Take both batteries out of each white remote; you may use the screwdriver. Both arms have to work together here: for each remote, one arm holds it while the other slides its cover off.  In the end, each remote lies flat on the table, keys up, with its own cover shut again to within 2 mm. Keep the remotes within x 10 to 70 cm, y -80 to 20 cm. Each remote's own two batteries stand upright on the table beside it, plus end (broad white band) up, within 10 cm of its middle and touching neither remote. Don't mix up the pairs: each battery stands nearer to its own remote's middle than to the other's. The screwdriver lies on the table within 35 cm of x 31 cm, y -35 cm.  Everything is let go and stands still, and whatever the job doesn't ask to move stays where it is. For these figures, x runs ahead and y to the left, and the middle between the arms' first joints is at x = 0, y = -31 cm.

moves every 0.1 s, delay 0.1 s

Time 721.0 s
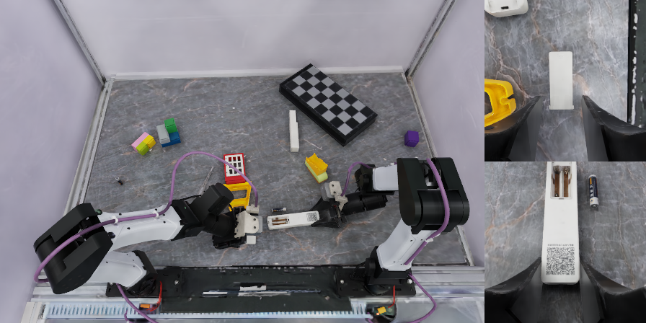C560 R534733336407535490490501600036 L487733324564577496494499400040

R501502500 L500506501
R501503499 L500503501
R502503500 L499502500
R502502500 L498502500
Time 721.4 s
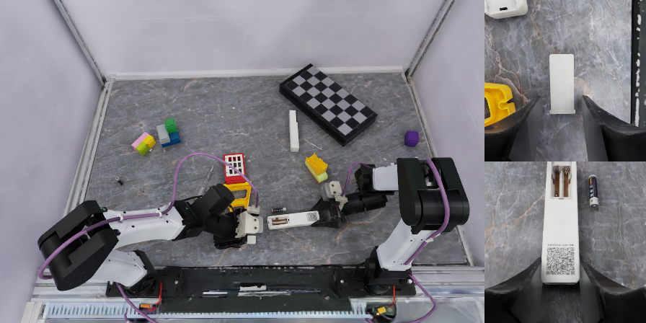C560 R534733336407535490490501600036 L488734324565576496494499400040

R502503500 L498502499
R502503500 L498502499
R502502500 L498502500
R502503500 L498502500
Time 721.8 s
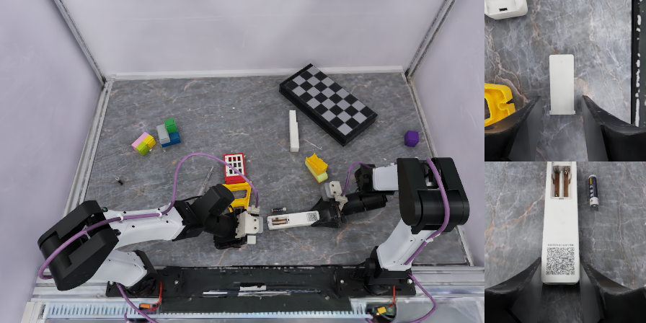C560 R534733336407535490490501600036 L488734324565576496494500400040

R502502500 L497503500
R502502500 L497504500
R502502500 L497504499
R501503500 L497504499
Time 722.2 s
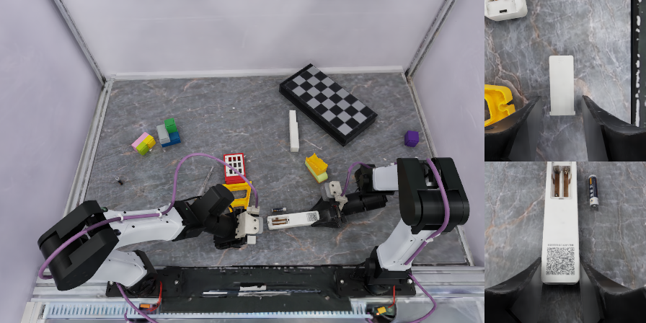C560 R534733336407535490490501600036 L488734324566575495493500400040

R501502500 L497504499
R502503500 L496504500
R502503500 L496505500
R502503500 L496505500
R502503500 L497504499
R502502500 L497504499
R502502500 L495503499
R502503500 L494502500
R501503500 L494502499500500502495
R502503500 L494502499500500502495
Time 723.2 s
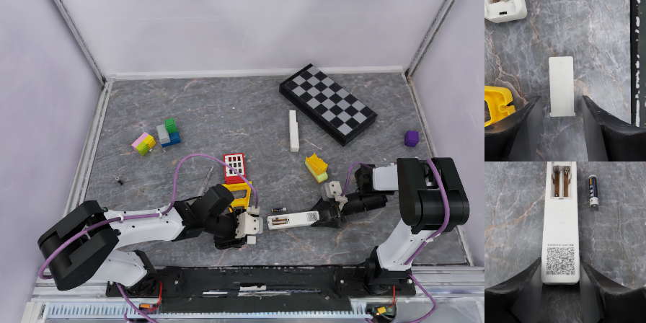C560 R534733336407535490490501600036 L488734324566575495492500400039

R502503500 L494502499500500502490
R502502500 L494502501501499503490
R502503500 L494502501501499503490
R501503499 L494502502501498503490
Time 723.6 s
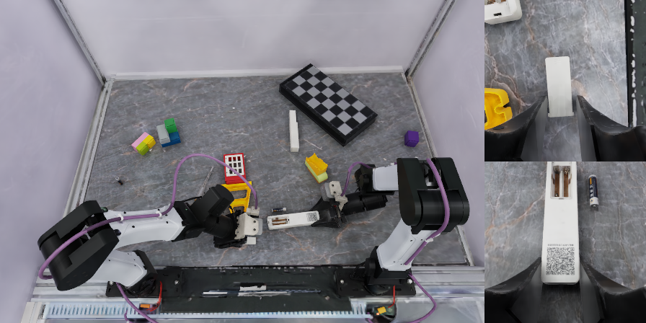C560 R534733336407535490490501600036 L488734323566575493491499400028

R502503500 L494502503501498503490
R502503500 L494502503501498503490
R502502500 L494502503501498503490
R502502500 L495502503501498503495
